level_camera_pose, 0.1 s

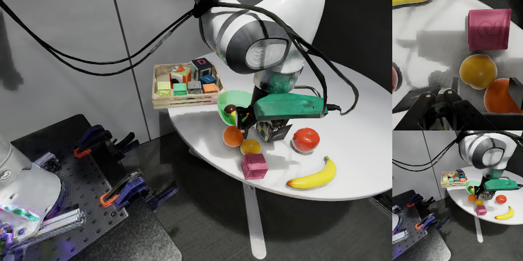R 174 399 378, 2 100 0, -100 2 -4, 65. Camera 493, 0 71 70, 100 0 0
R544600344502600500400502496065

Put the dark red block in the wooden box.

R542600336503600500400503493065
